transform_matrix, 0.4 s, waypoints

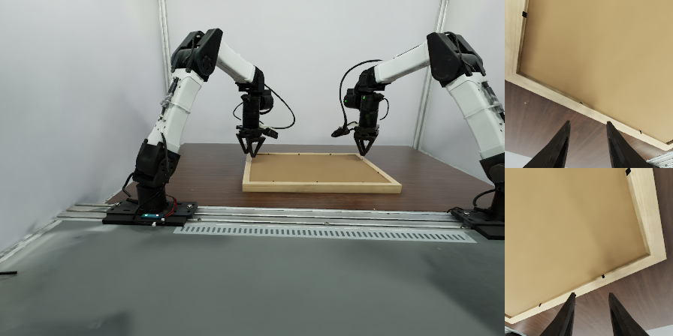R 386 -211 65, 1 -2 -100, 88 -48 2, 43. L 351 194 62, 1 3 -100, -84 -54 -2, 49. Camera -560 130 303, 95 6 -31, 6 -100 0
right matrix: 0.477 0.879 0.012 0.386 0.879 -0.477 -0.019 -0.211 -0.011 0.019 -1.000 0.065; gripper: 0.043
left matrix: 0.539 -0.842 0.007 0.351 -0.842 -0.539 0.032 0.194 -0.024 -0.023 -0.999 0.062; gripper: 0.049

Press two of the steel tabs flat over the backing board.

right matrix: 0.516 0.856 0.026 0.383 0.857 -0.515 -0.026 -0.213 -0.009 0.036 -0.999 0.045; gripper: 0.044
left matrix: 0.530 -0.848 0.018 0.342 -0.848 -0.530 0.034 0.192 -0.020 -0.033 -0.999 0.042
